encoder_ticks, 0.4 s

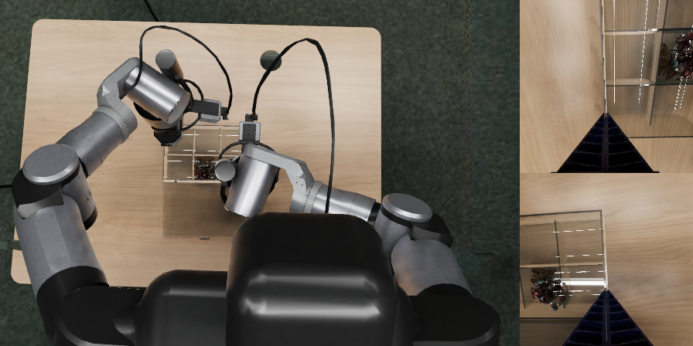R joints -45 -6 66 -72 -22 72 -16, 309 55 37, 27 8 -96, 0 -100 -8, 4. L joints -55 37 -66 -57 69 61 146, 405 212 40, 0 -7 -100, -100 -1 0, 2. Camera 90 21 1403, 16 0 -99, 3 -100 0
1532,1984,2794,1230,1797,2864,1870,4,1421,2471,1293,1396,2829,2737,3711,2

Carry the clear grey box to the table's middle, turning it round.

1520,1970,2820,1219,1780,2854,1890,26,1414,2484,1254,1379,2839,2707,3689,0
